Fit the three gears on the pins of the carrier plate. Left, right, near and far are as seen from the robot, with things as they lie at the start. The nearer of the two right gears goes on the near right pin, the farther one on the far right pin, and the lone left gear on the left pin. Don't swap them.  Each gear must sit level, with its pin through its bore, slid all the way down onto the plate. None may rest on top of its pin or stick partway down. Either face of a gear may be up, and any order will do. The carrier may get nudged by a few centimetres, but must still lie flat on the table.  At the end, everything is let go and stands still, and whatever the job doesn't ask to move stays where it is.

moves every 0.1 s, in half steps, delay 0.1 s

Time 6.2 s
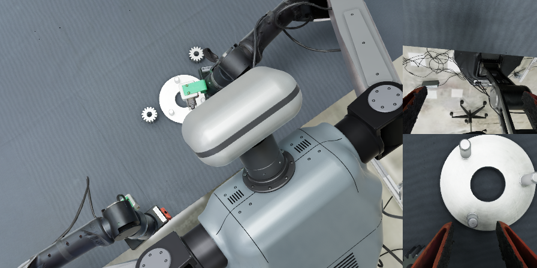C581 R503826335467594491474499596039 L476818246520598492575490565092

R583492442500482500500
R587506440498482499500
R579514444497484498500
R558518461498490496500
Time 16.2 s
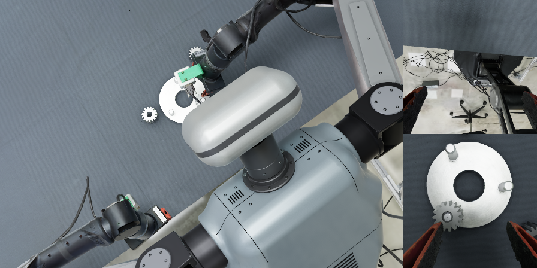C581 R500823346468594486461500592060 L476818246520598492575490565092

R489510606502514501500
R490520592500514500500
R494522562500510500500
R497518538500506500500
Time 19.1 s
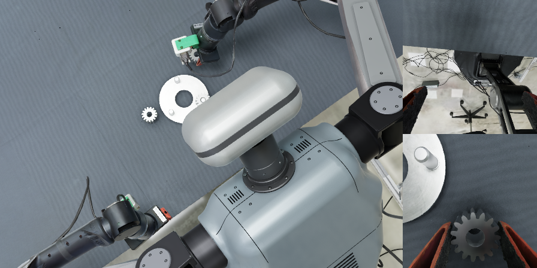C581 R498831366469594489471502596042 L476818246520598492575490565092

R456448452505500504490
R443480419
R436492401500494503490
R450504429500494503490
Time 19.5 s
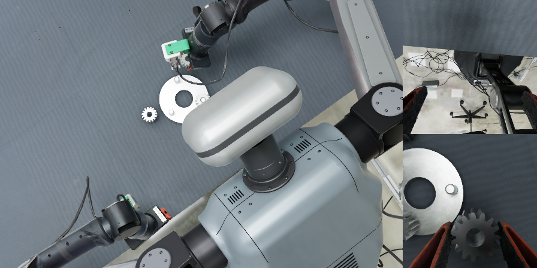C581 R491823358468594491473500596042 L476818246520598492575490565092

R466512455499494502490
R482514484
R488512499
R493508502
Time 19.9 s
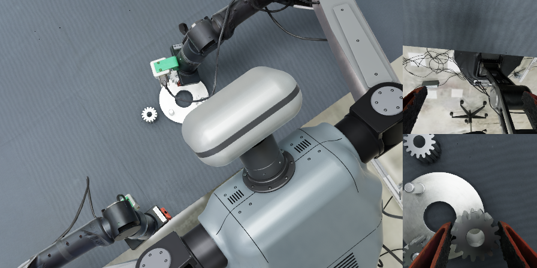C581 R486825349468594490471500596042 L476818246520598492575490565092

R494504501
R494500501
R496498502
R496496502
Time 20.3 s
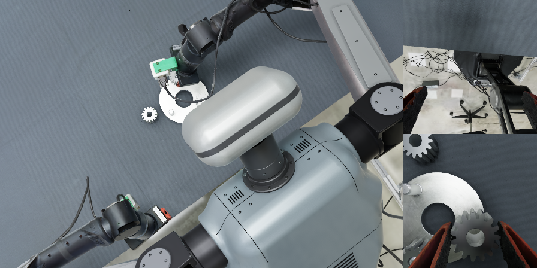C581 R485827349468594490471500596042 L476818246520598492575490565092

R496496502
R496496502
R498496503
R498496503
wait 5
R503506500
R503510500
R504512498
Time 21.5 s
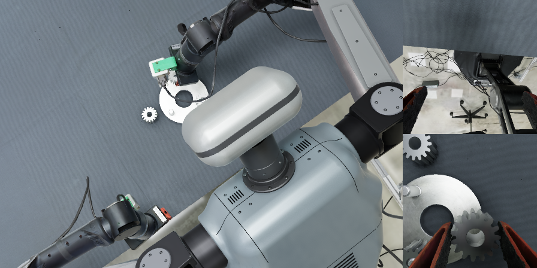C581 R485826349467594490471500596042 L476818246520598492575490565092

R505512496
R504512498
R502512497
R502512497
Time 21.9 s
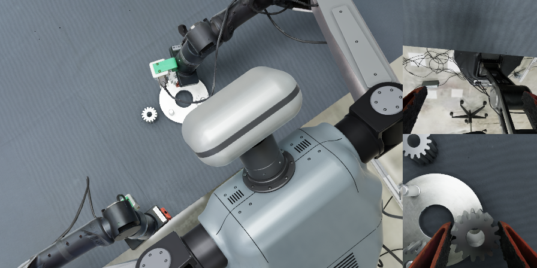C581 R485828349467594490470500596042 L476818246520598492575490565092

R502512497
R501512498
R501510498
R501510496
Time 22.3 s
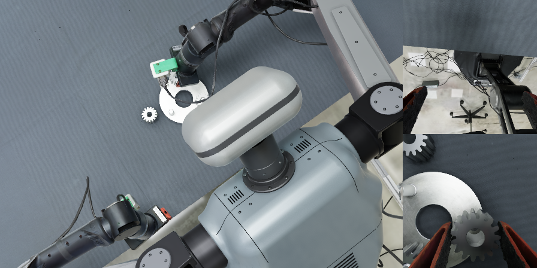C581 R485829350467594490471500596042 L476818246520598492575490565092

R501512496
R501512496
R502514494
R502516494
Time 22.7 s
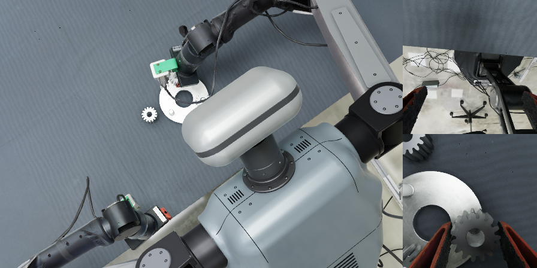C581 R485830350467594490471500596042 L476818246520598492575490565092

R502518497
R502514497
R501514496
R501514496
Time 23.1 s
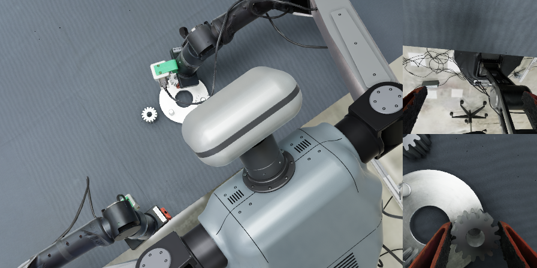C581 R485832350467594490471500596042 L476818246520598492575490565092

R501516496
R501514496
R502514497
R501514496
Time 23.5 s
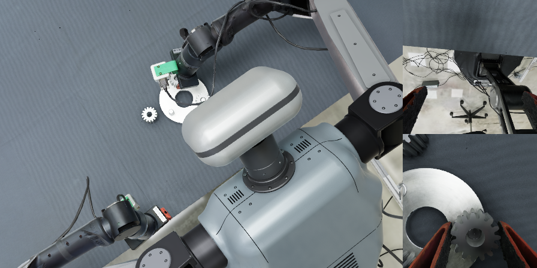C581 R485835350467594490471500596042 L476818246520598492575490565092

R501516496
R501514496
R501508496
R502504497
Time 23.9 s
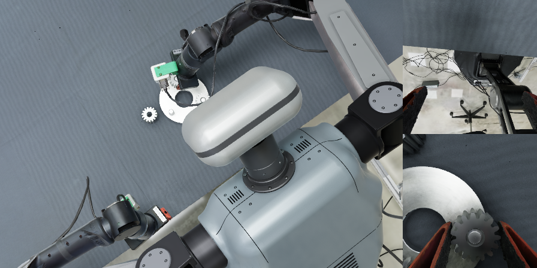C581 R485836350467594490471500596042 L476818246520598492575490565092

R502506497
R502504497
R502504497
R502504497
R502504497
R501504498
hold
R501502498
R501502498
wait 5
R501502498500500500519
R501502498500500500519
R501500498500500500515
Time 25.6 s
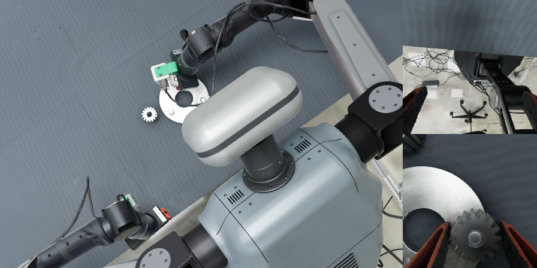C581 R485837350467594490471499596045 L476818246520598492575490565092

R498494503
R498494503
R498496503
R499496504
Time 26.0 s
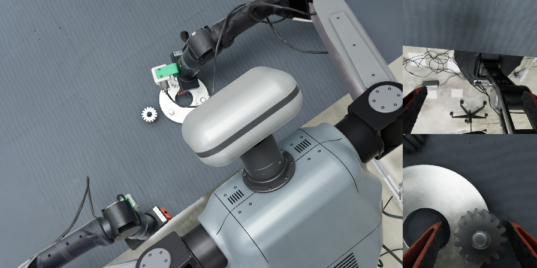C581 R485837349467594490470500596060 L476818246520598492575490565092

R500474503 L497492525504512501470
R500452503 L494486548510524503470
R507416510 L490478595522542504482
R519396521 L490474619525554503500
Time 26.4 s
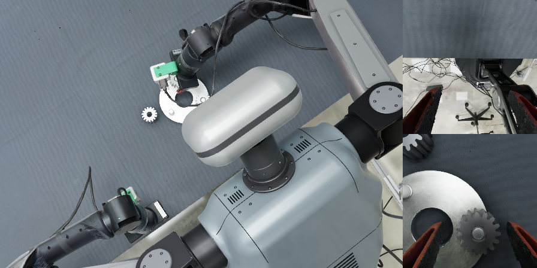C581 R485832348467594490470500596060 L475817252519598494582488555063

R550414550 L489476636528556506500
R577446574 L491480637528556506500
R600474586 L492490636528558503500
R608482587 L491496635526556505500
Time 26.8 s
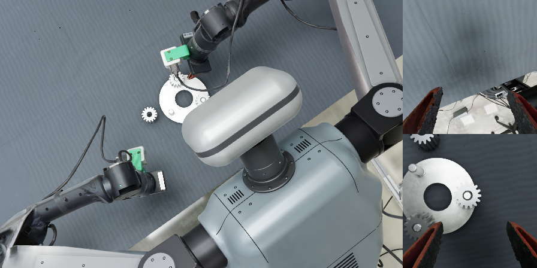C581 R495818356467594490469499595060 L472813276515599505598484515062

R599486578 L490508632526554505500
R590486571 L492514633526556505500
R565490550 L490528629526554505500
R542494534 L491536627526554505500
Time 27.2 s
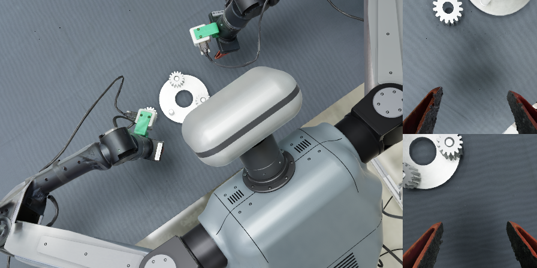C581 R511815369467594490470499595060 L470815301517597517595488472062

R521496515 L494544610522548504500
R509498504 L497548592519542501500
L499538562513528499500
L499526539507516500500
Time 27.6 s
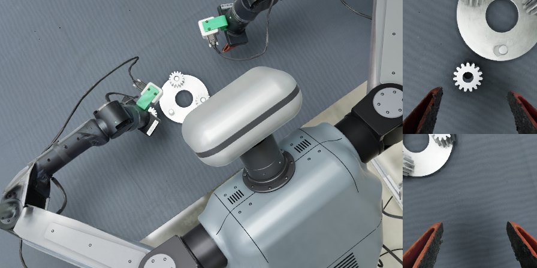C581 R515815372467594491471499596060 L468823322521594525580498441062

L503512517504508501500
L502504507
hold
hold
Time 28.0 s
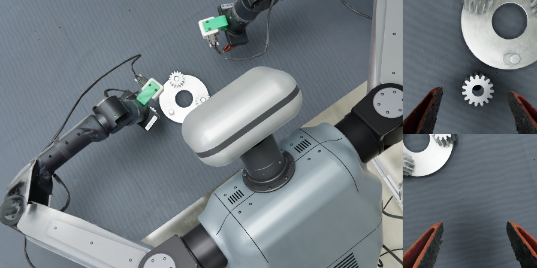C581 R515815372467594491471499596060 L467825326522594527577500437062

hold
L506518499
L508536496500504500500
L508546493
L505544496
L501534498
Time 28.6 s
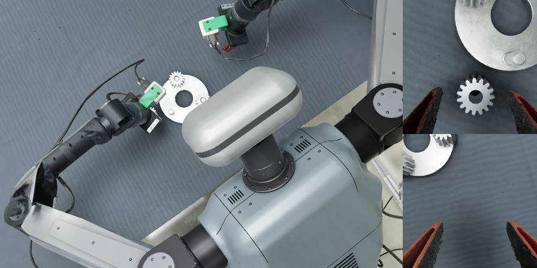C581 R515814372467594491471499596060 L468831325523594527576500435062

L503526500
L502516501
L502510501
L502506501500500500467
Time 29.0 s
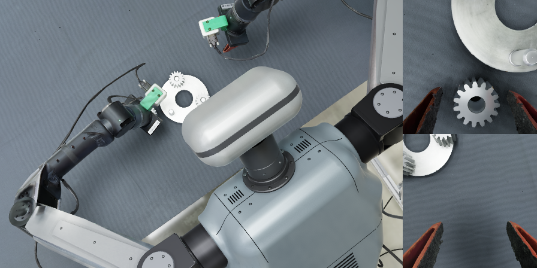C581 R515814372467594491471499596060 L468835325523594526576499435062

L500502500500500500467
L500502500500500500479
L500502500500500500487
L500500500500500500487
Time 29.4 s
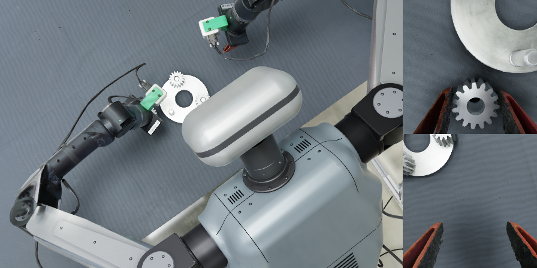C581 R515814372467594491471499596060 L468836325523594526576499435042

L500500500500500500487
L500482500
L500464500
L502432501
L501408506
L530430497
L562462486
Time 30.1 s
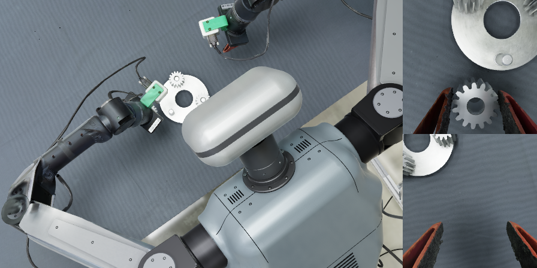C581 R515814372467594491471499596060 L470825324523594526577499436042

L561496488
L546510499
L515512506
L504510508
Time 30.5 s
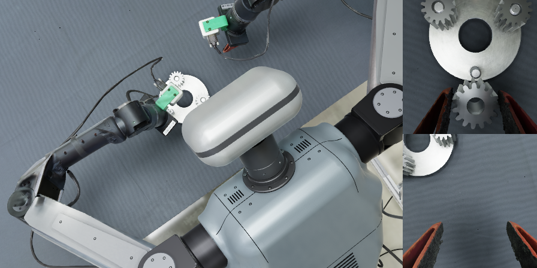C581 R515814372467594491471499596060 L479824322524594526576499435042

L502506507
L504502505
L502500504
L502498504
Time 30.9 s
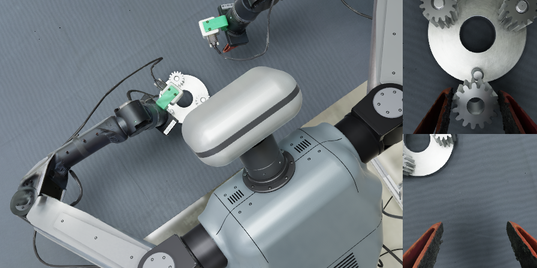C581 R515814372467594491471499596060 L479826323523594525577499436042

L502496504
L503496502
L500496503
L500496503
L500496503
L500496503
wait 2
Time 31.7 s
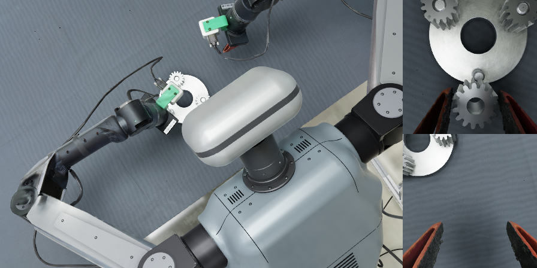C581 R515814372467594491471499596060 L479826323523594526577499436042

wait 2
L503500500
L506500502
L508502503
L508502503
L503504502
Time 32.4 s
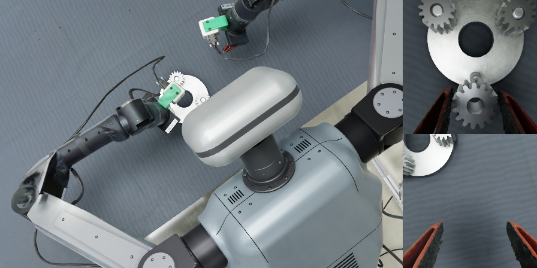C581 R515814372467594491471499596060 L480825324524594526576499435042

L502504501
L502504501
L503506502
L503506502
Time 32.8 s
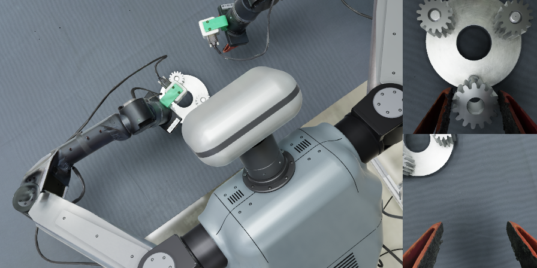C581 R515814372467594491471499596060 L482825324524594526576499435042

L503506502
L503506502
L503506502
L503506502
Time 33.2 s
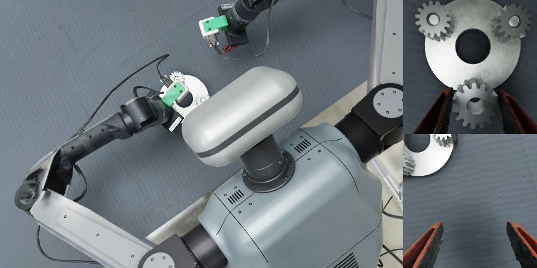C581 R515814372467594491471499596060 L483825325524594526576499435042

L503506502
L503506502
L503508500
L501510498
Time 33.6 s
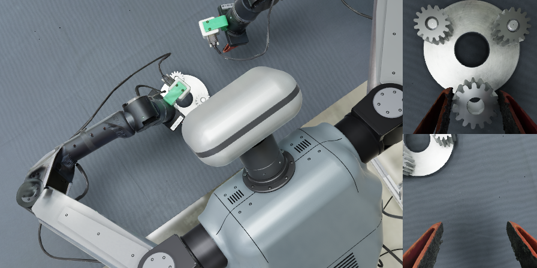C581 R515814372467594491471499596060 L484825326524594526576499435042

L498510499
L496510499
L498510499
L498512499
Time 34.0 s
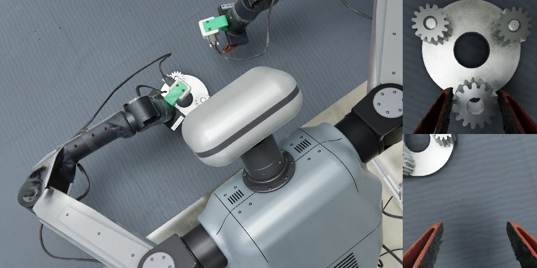C581 R515814372467594491471499596060 L484826326523594526576499435042

L498512499
L498512499
L498512499
L498510499
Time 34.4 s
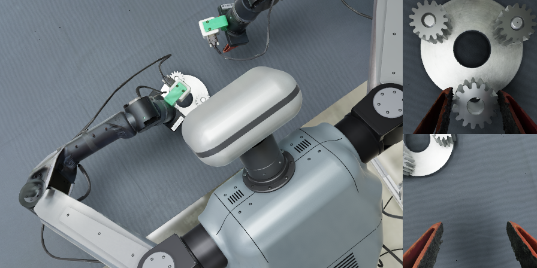C581 R515814372467594491471499596060 L484827326523594526576499435042

L498512499
L500512497
L501512498
L502512497
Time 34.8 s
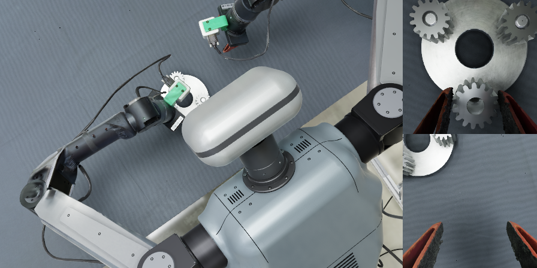C581 R515814372467594491471499596060 L483829326523594527576500435042

L500512497
L501512498
L501512496
L502512497
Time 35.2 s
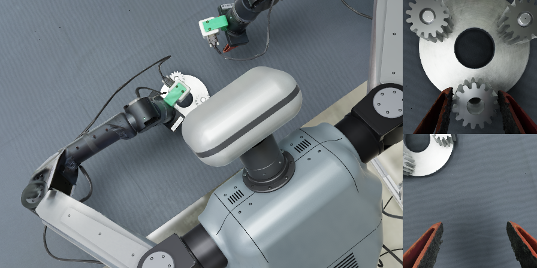C581 R515814372467594491471499596060 L483830326523594526576500435042

L502512497
L501512498
L500512497
L501512496
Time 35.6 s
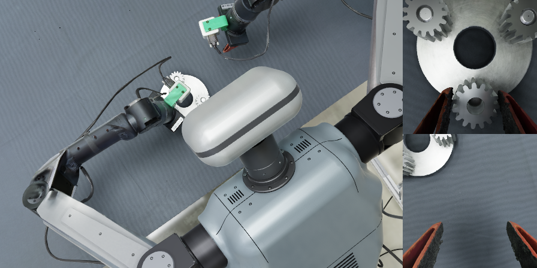C581 R515814372467594491471499596060 L483831326523594526576500435042

L502512497
L500512497
L500512497
L501512496
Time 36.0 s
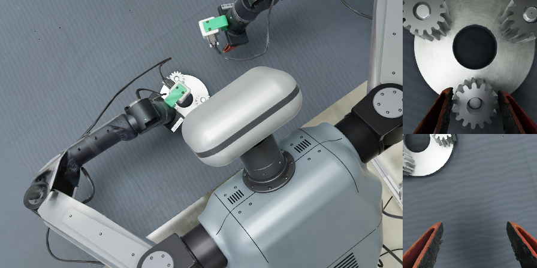C581 R515814372467594491471499596060 L483833326523594526576500435042

L502512497
L500512497
L501510498
L501506496
